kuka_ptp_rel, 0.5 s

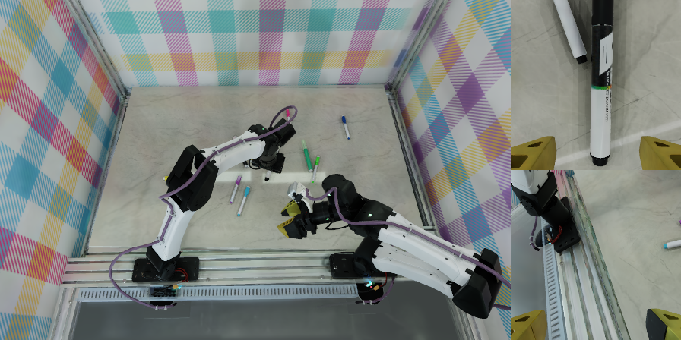R joints 49 43 28 -20 -36 10, 95 -51 178, 0 89 -46, 85 -24 -46, 56. L joints -47 124 100 -52 -7 -26, 340 -25 57, 24 -9 -97, -33 -94 0, 47. Camera -188 32 982, 48 -1 -88, -2 -100 0

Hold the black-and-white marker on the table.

R: PTP_REL {A1 0.07, A2 -0.11, A3 -0.12, A4 0.06, A5 0.09, A6 0.06}
R: GRIP(55.3)
L: PTP_REL {A1 1.05, A2 3.90, A3 -2.70, A4 5.78, A5 0.14, A6 0.72}
L: GRIP(48.0)
